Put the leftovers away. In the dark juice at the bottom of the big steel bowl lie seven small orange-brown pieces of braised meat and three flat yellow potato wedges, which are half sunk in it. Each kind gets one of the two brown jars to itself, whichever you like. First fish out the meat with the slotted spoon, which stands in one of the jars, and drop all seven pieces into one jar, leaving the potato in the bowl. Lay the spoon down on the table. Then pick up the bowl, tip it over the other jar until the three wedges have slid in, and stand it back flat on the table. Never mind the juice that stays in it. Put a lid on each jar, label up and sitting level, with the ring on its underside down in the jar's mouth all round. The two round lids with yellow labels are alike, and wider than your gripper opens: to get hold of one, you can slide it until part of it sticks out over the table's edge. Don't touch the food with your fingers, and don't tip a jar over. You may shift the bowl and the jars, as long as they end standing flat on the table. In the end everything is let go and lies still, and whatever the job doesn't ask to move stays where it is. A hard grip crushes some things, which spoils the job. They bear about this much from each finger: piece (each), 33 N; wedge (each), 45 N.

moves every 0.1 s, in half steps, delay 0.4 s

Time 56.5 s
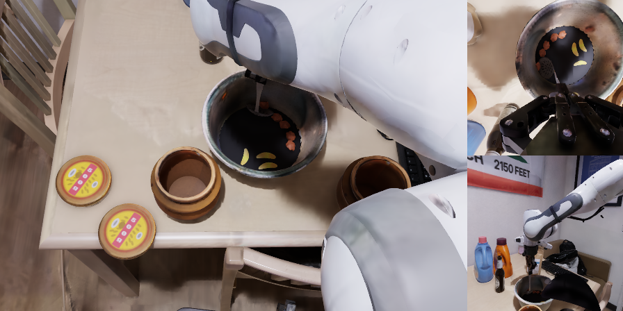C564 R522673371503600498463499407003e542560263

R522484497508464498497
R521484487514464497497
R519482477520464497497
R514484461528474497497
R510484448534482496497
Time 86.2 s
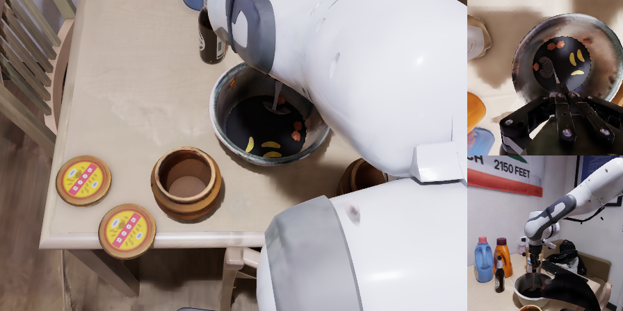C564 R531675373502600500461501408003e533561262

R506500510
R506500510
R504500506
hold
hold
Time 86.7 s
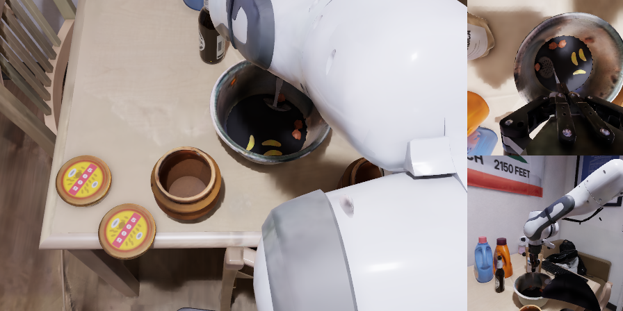C564 R531675375502600500460501408003e533562263

hold
hold
R500500496
R500500496
R500500496
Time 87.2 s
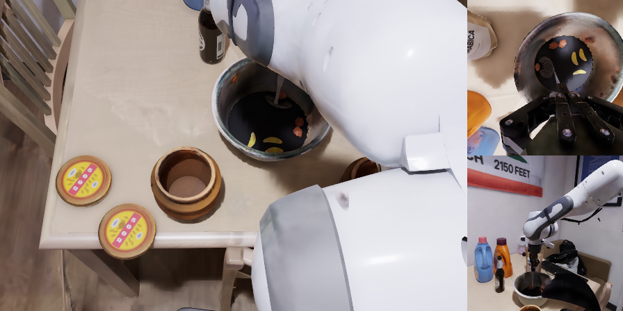C564 R532675376502600501460501408003e533562264

hold
hold
hold
hold
hold
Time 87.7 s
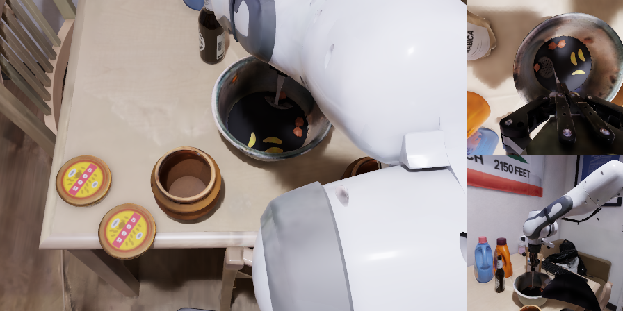C564 R532675376501600499460500408003e533563265

R502500506
R505498514
R507496518
R509492520
R509490520
R507488520
R505484520
R505484518
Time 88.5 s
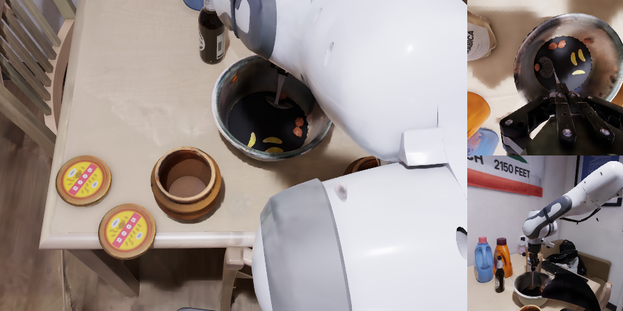C564 R533675376501600498460499408003e533563265

R505484516
R505484514
R502484508506498498497
R500484502510498496497
R496484494514498493497
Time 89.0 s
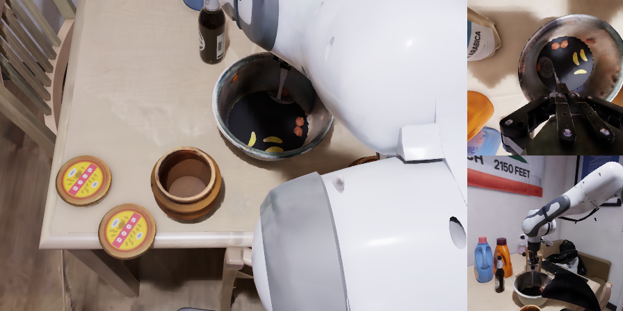C564 R534673379501600498460499408003e533564266

R493482486520496491497
R491482470527498487497
R490482456531500485497
R487482443535502486497
R483482433536502488497
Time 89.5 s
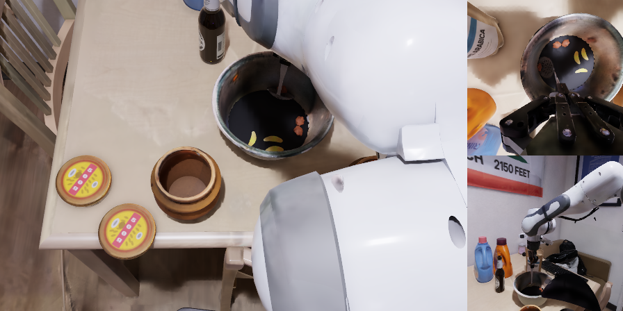C564 R533672380502600501462502408003e533563265

R483484427540502490497
R478486423542502490497
R474484417540500492497
R468480415538500496497
R462466412534498500497
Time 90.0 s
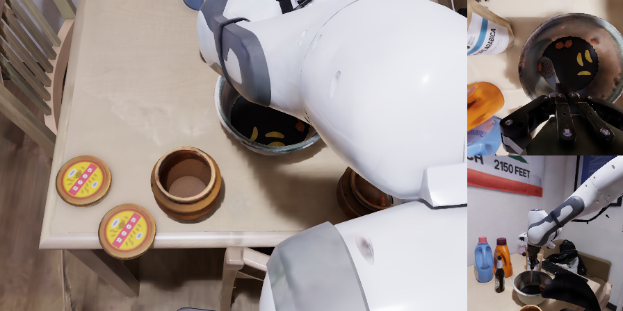C564 R531671376515597519464523410003e535557256

R460454410530498503497
R456438408524498505497
R456426406520498507497
R467442423512498507497
R475460441508498508497
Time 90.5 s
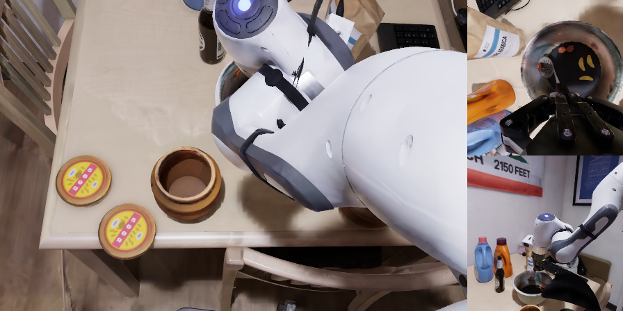C564 R528667366526588540469547418003e543552244

R484482457504498508497
R488496466502498506497
R487502473
R487502477
R487500479
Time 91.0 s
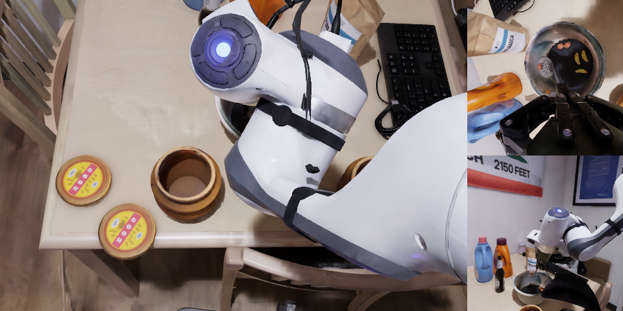C564 R524658358525585547468553421003e554549234

R491498484
R496498492
hold
hold
R502500504
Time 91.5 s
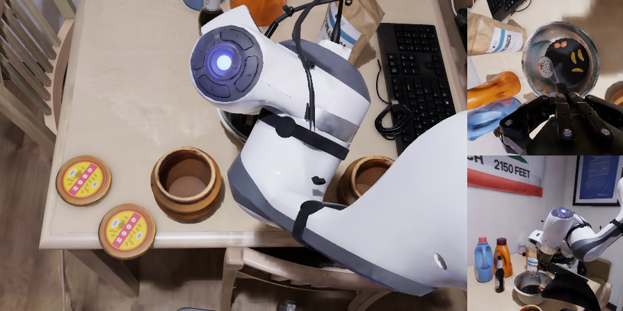C564 R523658355524585548468553422003e556548232

R502502504
R502502504
R500502504
R500502504
R500502504
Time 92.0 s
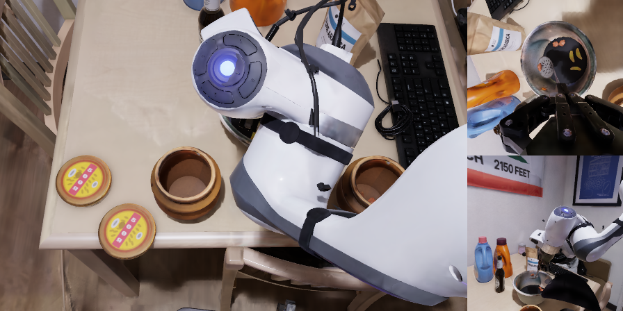C564 R523658354523585548468553422003e558548231

R500502504
R500500504
R498500504
R498500504
R498500504
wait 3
R507482480500520500497
R514464453498540500497
R521452433498560502497
R520442417498568504497
R528448413496572508497
R538458412496574508497
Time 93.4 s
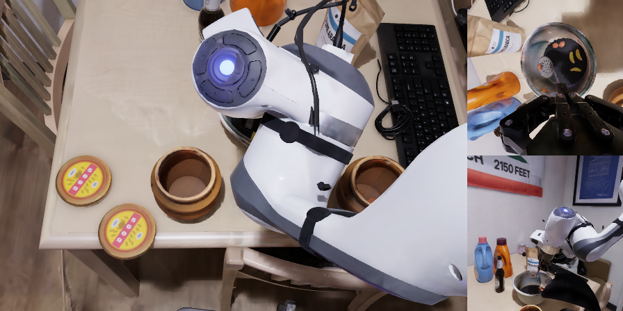C564 R525658353527585546463553424003e558548230

R550470418496574510497
R559478421495576512497
R571484425495576516497
R581484426493576518497
R585482432493570524497
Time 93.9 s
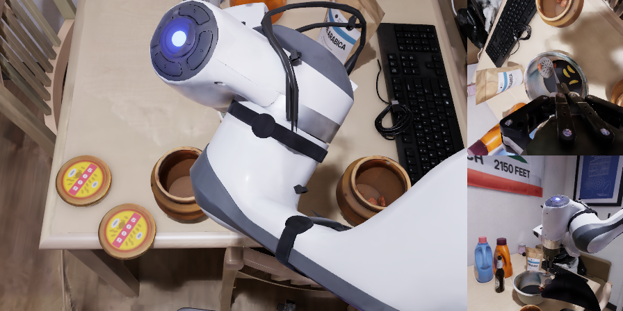C564 R530650340542586530433551446003e561548226

R587478436493562530497
R582474448492548538497
R578474456492536544497
R570474465492520552497
R567474473493510556497
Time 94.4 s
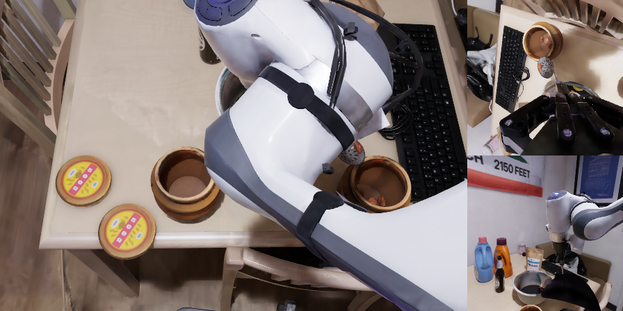C564 R545649330541591508412541479003e566549221

R561476479495502560497
R559478485497500562497
R558482491499498562497
R556484495499498562497
R556488497501496562497
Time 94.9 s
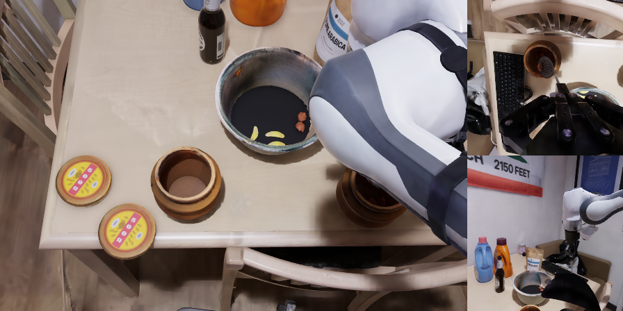C564 R561646327514599498401514493003e576552214

R556490499499496560497
R554496500499496560497
R552498502497496560497
R550500504497496560497
R550502504499496560497
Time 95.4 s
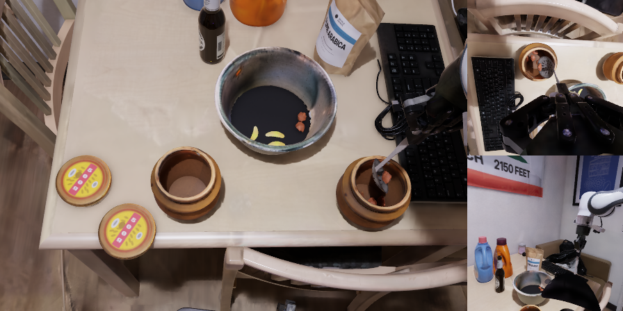C564 R575645326478598497403478494003e586556210

R542502506498496554497
R534500506500496550497
R514490507500496538497
R498478508501496528497
R474456509502496510497
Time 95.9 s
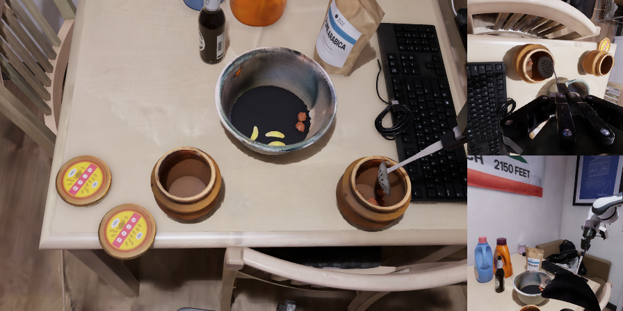C564 R589649326447585495415447495003e595561215

R458440508504496496497
R431428519503496480497
R411426528501500468497
R388448551498502458497
R375472572498506452497
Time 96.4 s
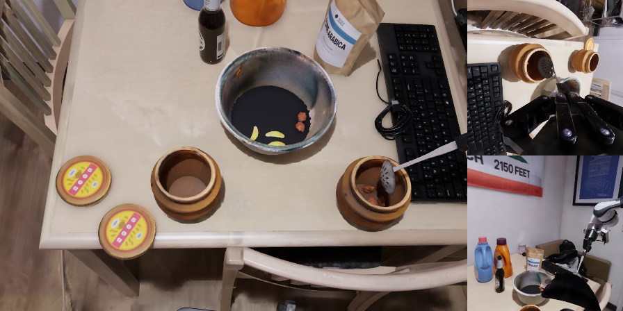C564 R592649327438578495422438494003e601564218

R366500590496506452497
R364514602496508454497
R367526612496508456497
R373528622498510458497
R385532623498510460497
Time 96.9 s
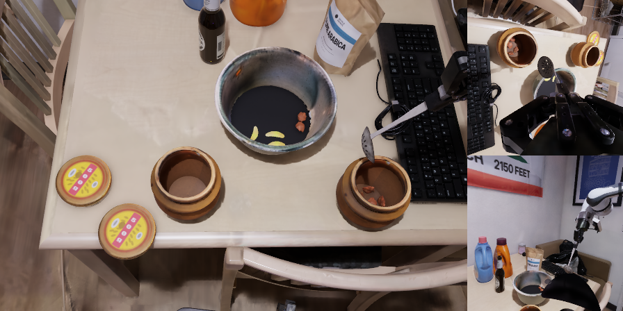C564 R574636337454589497412454491003e589557221

R430526597500508466497
R439534603500506462497
R446548597500504466497
R440560593501504470497
R455582572497502474497
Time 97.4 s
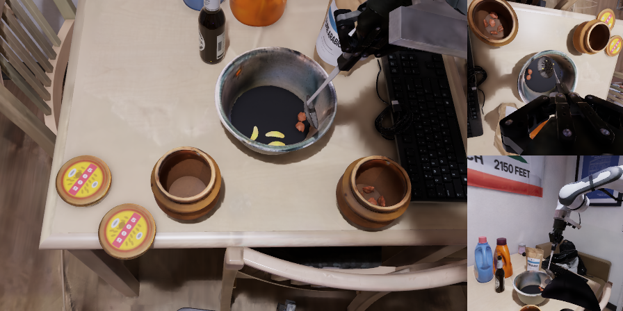C564 R544640357475597497403475495003e557551240

R472594553497502480497
R494572536497504488497
R505542524
R507516516
R503500512500504506497
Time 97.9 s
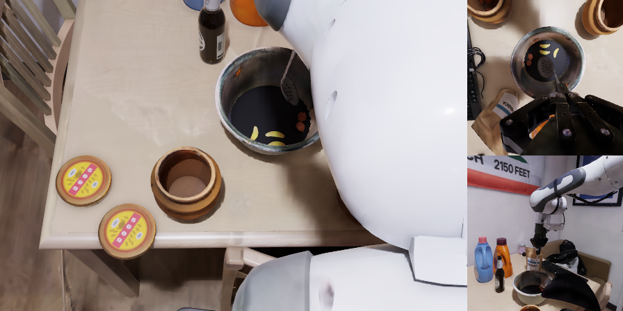C564 R533648370492600499400492495003e528557252

R498498508500502508497
R496500506500502508497
R496504502498502508497
R496504498498500506497
R496502496
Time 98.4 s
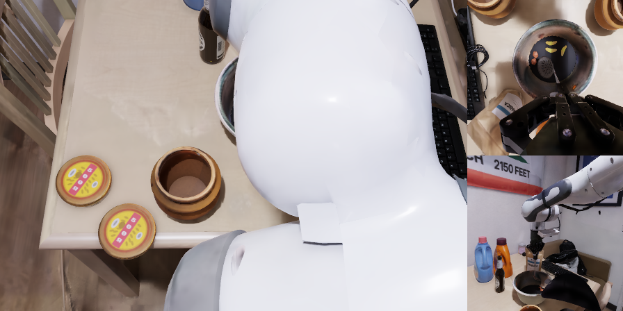C564 R533655373499600498400499497003e520563257

R496498494
R496496494
R496496494
R498496494
R500498494
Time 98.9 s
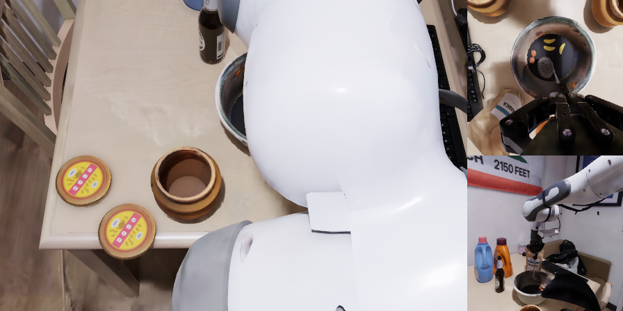C564 R533656374496600498400496498003e521563258

R500498496
hold
hold
hold
hold
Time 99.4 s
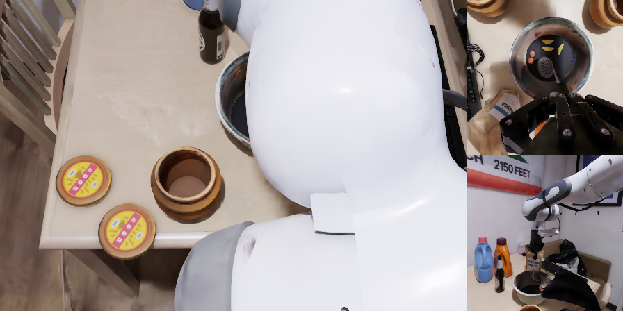C564 R533655374495600498400495497003e522563258

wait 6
R504506498e500500500
R506516496498500498497e504500504
R512530493496502496497e513502511
R516546491492502496497e521502519
R520560491492506496497e531502525
R522566491490508496497e539502528
R520566491492508496497e547500528
R516564491494508496497e555498526
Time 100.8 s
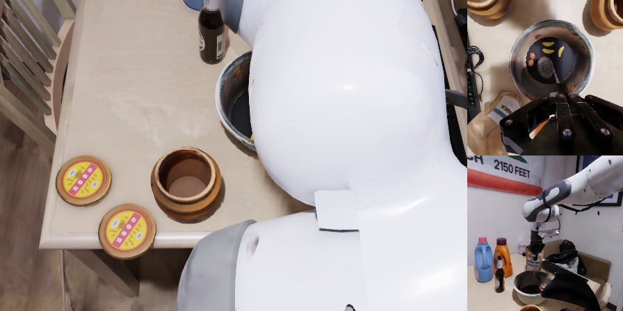C564 R533658372496600495400496496003e523563259

R512556493496508496497e561494521
R506548494498508498497e565492517
R502538494500506498497e565490511
R498534496502506500497e562490507
R496532496504506500497e558492505
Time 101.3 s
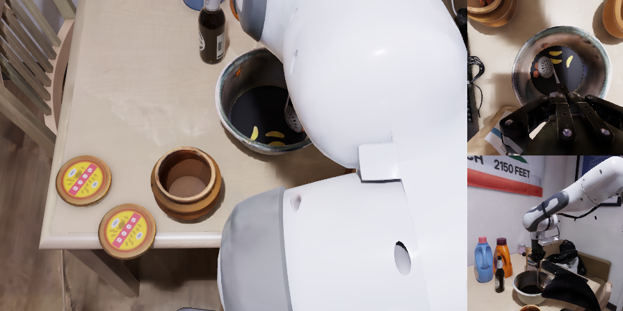C564 R537672370499599487400499498003e530564264

R492528500506504500497e556492501
R492520502508504500497e552492498
R490512506512504499497e548492496
R488504511514504499497e542492492
R488498511514504499497e536492490
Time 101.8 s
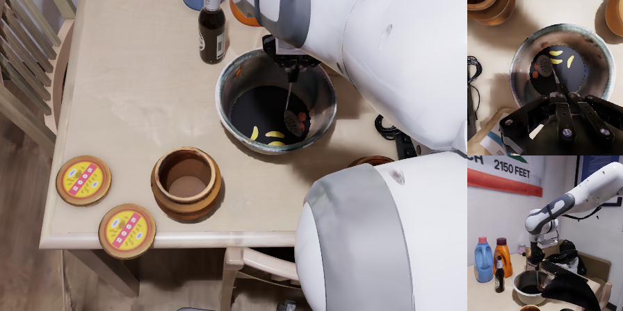C564 R535673371499599488400499497003e541562266

R492494508512506499497e530492489
R498496504510506500497e522494491
R502502500506506500497e516496493
R506510496504506500497e510498496
R506516494502506500497
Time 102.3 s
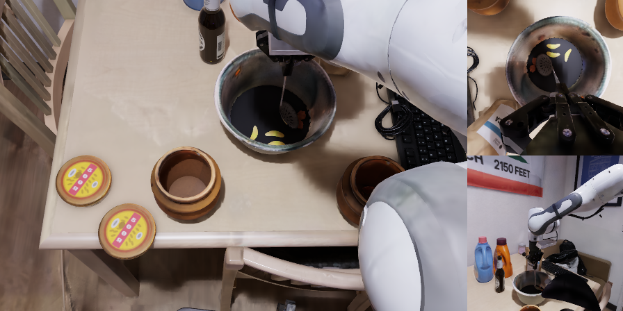C564 R532670374500600495400500495003e549561265

R508520494500506500497
R508520494500506498497
R508520496500508498497
R506518496500506500497
R502512498
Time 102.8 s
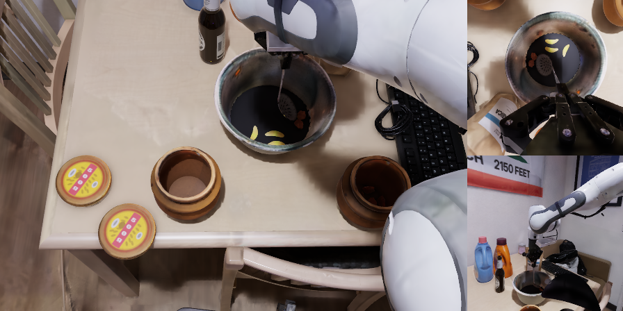C564 R532668374500600498400500495003e551560264

R500506500
hold
hold
hold
hold
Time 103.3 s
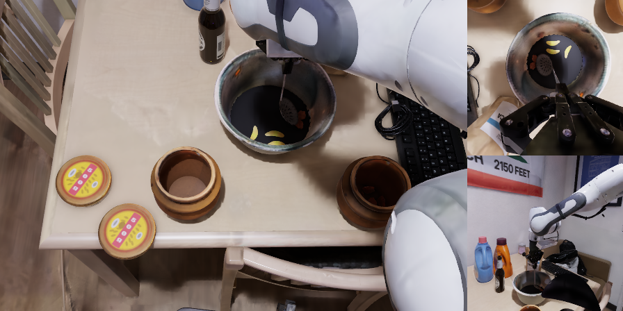C564 R533670373500600498400500498003e551560264

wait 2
R498506506506504504497
R498512508514510505497
R498522506512510505497
R500528496508508506497
R500522490504504504497
R500518490
R498514492
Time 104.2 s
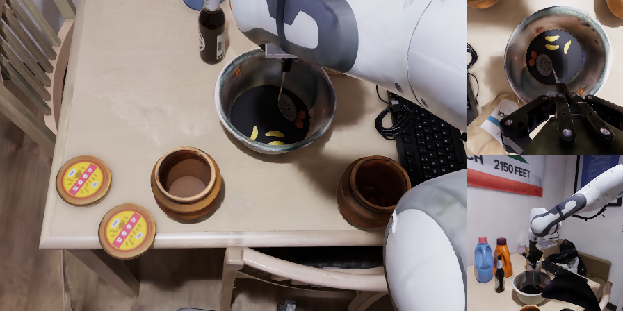C564 R533672376499600503400499501003e551560264

R498512492
R498510494
R498510494
R498510494
R498510492
